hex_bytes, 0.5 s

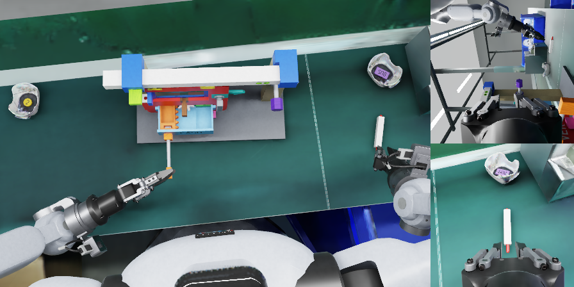R 415 1217 193, 8 86 50, 99 0 -15, 24. L -100 1085 120, 88 -16 44, 15 99 6, 26. Camera 1273, 0 99 17, 100 0 0

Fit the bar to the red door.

7C47FE9587EA7E380EB8B800800800800800800B7D
